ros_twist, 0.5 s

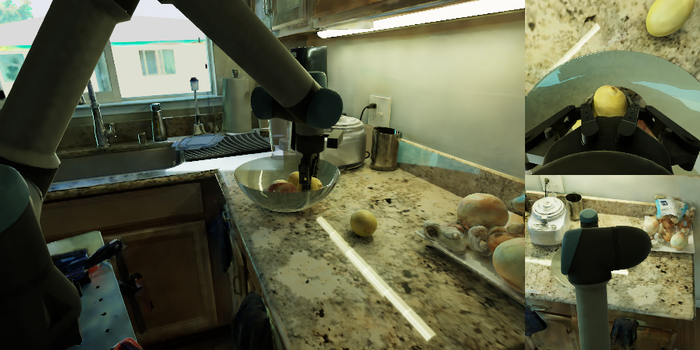R 646 94 57, 1 0 -100, -84 -55 -1, 55. Camera 113 -478 403, 51 78 -37, 82 -56 -4

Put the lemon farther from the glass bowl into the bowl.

twist: {linear: {x: 0.000, y: 0.000, z: 0.001}, angular: {x: 0.00, y: 0.01, z: 0.00}}
gripper: {position: 0.075}
